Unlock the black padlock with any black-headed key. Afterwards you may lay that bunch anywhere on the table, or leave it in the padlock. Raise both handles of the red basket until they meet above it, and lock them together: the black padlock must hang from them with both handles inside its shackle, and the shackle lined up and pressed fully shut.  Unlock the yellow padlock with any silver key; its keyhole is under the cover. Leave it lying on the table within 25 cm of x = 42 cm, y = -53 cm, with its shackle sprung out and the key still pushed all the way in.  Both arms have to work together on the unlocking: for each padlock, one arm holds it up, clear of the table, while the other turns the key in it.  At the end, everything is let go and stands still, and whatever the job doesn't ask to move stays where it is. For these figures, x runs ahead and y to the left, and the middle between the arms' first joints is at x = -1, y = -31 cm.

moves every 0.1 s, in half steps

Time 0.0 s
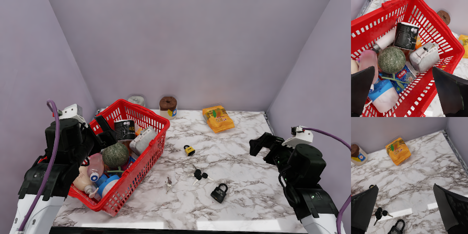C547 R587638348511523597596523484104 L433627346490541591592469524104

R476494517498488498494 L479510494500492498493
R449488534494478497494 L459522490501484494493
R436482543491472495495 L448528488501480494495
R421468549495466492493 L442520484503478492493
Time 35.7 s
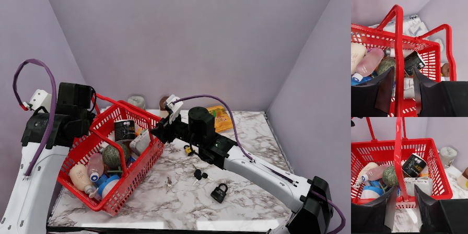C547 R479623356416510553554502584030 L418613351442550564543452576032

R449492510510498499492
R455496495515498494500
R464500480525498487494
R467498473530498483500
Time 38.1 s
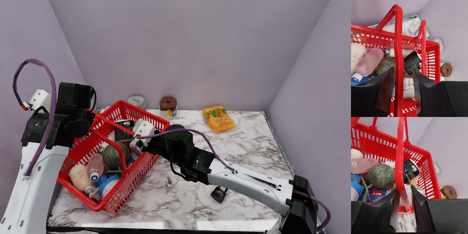C547 R467626347417508555547455576021 L419613351442550565543452576032

R500496498
hold
hold
hold
L509500509503504492500
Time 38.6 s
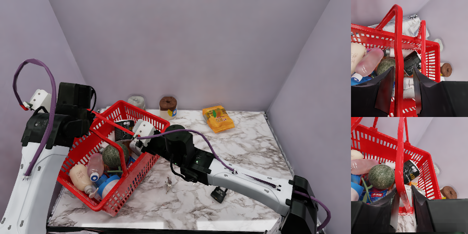C547 R467626347417508555547455576021 L419613351443550565543452576032

L520498516506510483500
L525500525508512477500
L528504533509512475500
L524508538509510475500
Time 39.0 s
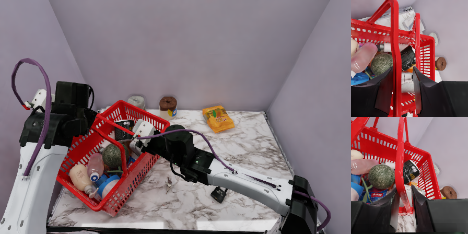C547 R467626347417508555547455576021 L422613354451553569543446572032

L522512540508508477500
L518514536506508481500
L516516532504506483500
L513516531504506485500
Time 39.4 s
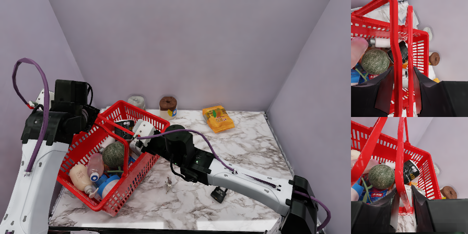C547 R467626347417508555547455576021 L424614357458555572542441569032

L513518531504504485500
L511518527505504487500
L506516521503502490500
L499508508501500494500
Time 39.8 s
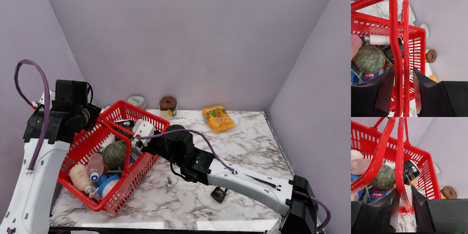C547 R467626347417508555547455576021 L426614359462555574541438567032

L489502495
R502498500500500500509 L484496486
R502498500500500500509 L479490476
R511498493500500500507 L475480458
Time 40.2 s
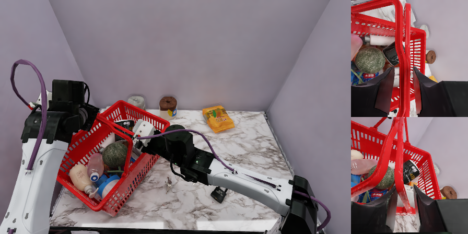C547 R467626347417508555547455576029 L424614359462556574539437568032

R521498488 L474470447
R525496485 L475470440
R528490483 L485480451
R526488483 L495498468494504501500
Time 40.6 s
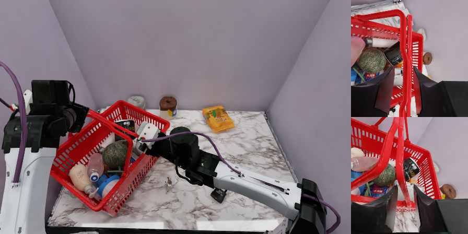C547 R471626345417508555547455576029 L420608353461553575537434565032

R524494483 L500512482490504501500
R513498491 L501516488490504501500
R509500493 L499514488492502501500
R507504493 L499512490492502501500
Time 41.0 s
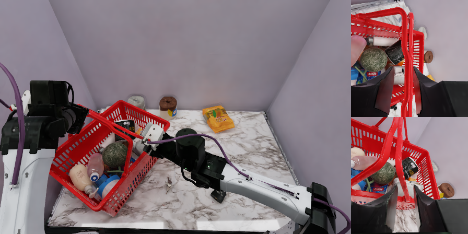C547 R474624343417507555547455576029 L420609352462554575538435566032

R511506491 L497510490494502501500
R513502489 L497508492
R515498488 L500504496
R509498491
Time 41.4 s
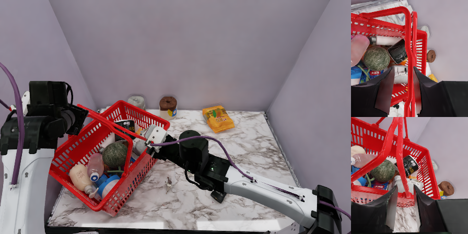C547 R477625342417507556547455576029 L420610351462556574538437567032

R504500496
R498504498
R496506498
R496508500
R496508498
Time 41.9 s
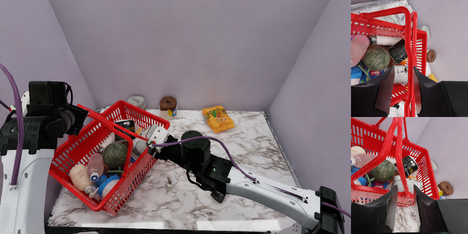C547 R477624341417507556547455576029 L420610351462556574539437567032

R496508500
R496508498
R496508498 L498504502
R496506500 L498504502
R496506500
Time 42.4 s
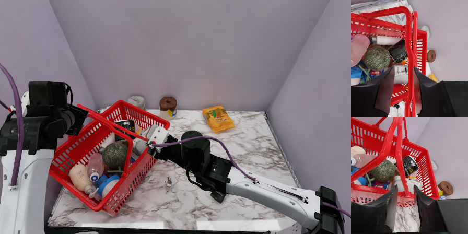C547 R477624341417507556547455576029 L420610351462556574539437567032

R496506500
R496506500
R496506500
R520524502493502489500 L512492515503504506500
R545542505487506477500 L523484528505508511500
R551544504487506475500 L523482530505508511500
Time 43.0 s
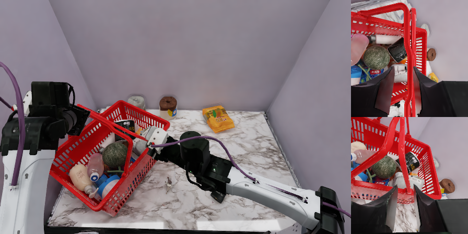C547 R478628341418513555545455577029 L423610352464556575541437566032

R558552514483510472500 L525474542510508517500
R566554529481512470500 L521466548512506519500
R556542530485512473500 L517462542514504519500
R556546534481512472500 L523456544516504518500
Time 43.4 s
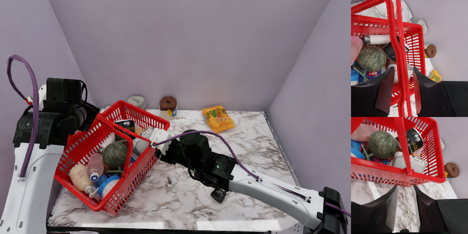C547 R486638343424530557542456580029 L427610357466553578549440563032

R552544533481512470500 L527454541518504520500
R540530532483510478500 L524458536516504516500
R546546535481512472500 L530456539518504518500
R552562533476512468500 L531456541518504518500
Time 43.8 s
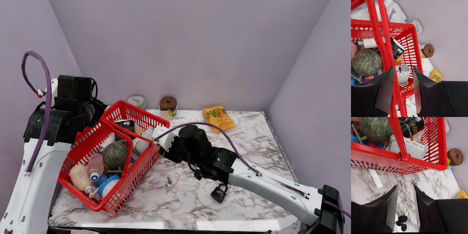C547 R491644347431544557541458581029 L433607361466547581557441558032

R543550527479510474500 L526458537518502516500
R545544525481510474505 L542456538518504518505
R545538521481508476505 L553456538518504520505
R547538523479510476500 L573452540521506524500
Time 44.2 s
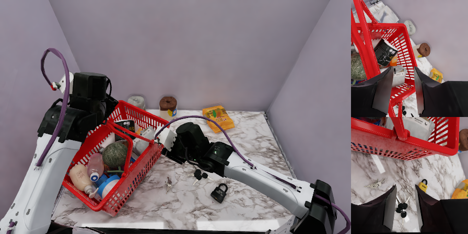C547 R497652349440559555539461584034 L442605365468541586565443551037

R539528522484508482500 L554458534518504518500
R542532519484508482500 L551462527518500518500
R544534515482508480500 L554464518518498520500
R548536517479508478500 L572462514521500522500
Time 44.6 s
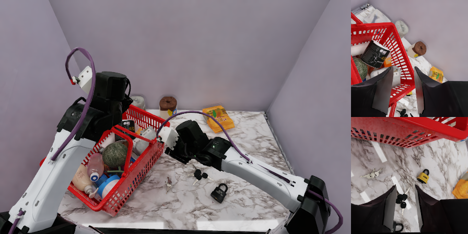C547 R502658351449569552538465585034 L453603368470534589573448544037

R538526516484508484500 L560468514518500516500
R543530511482508482500 L555478508514498517505
R545532509480508480500 L554486500512496519505
R551534510478510478500 L570494492513498523500
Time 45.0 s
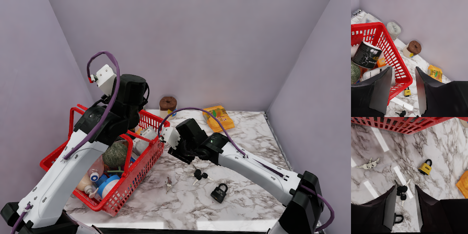C547 R507664352457577547538468587034 L464601368472526592579451538041

R543526511482508484500 L562498495510498519500
R549530507480508482500 L553514490506496521500
R551530502478508482500 L549522485505492524500
R555532504476508481500 L560530475503494528500
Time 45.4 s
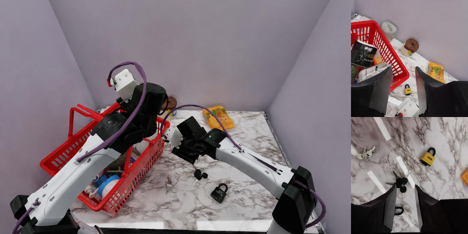C547 R513669353466584542539473588034 L474603364473521594584458533041

R545526505478508484500 L552524478502496522500
R548528501478508482500 L542532477503494526507
R548528497476508483500 L533540470501492528507
R556532494474508481500 L540550459502494532505
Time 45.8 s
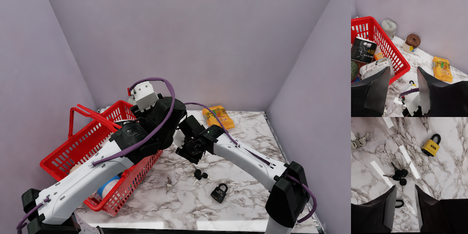C547 R519674354475590534541478589034 L483609360473519595590469532048

R548524497478508484500 L532534464503496526500
R551528492474508483500 L520540466501496528500
R551528490472508483500 L510546465501494530500
R557532490470508481500 L513558454500496534500
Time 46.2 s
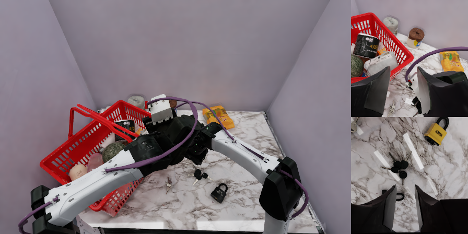C547 R525678353484595526543483589034 L489618354473517595594482529048

R565542485468510479505 L514564448500500536507
R566546479466510480505 L505562451500500534507
R564546477464510480500 L495562456500500534505
R558556476468508483500 L490560461499500530500
